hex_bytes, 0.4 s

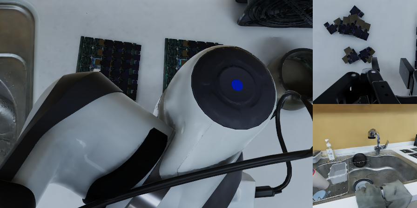R 99 652 101, 0 100 3, -100 0 1, 32. Camera 699, 12 97 23, 99 -12 0

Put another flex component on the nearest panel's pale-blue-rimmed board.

7E970D81880480A590A37
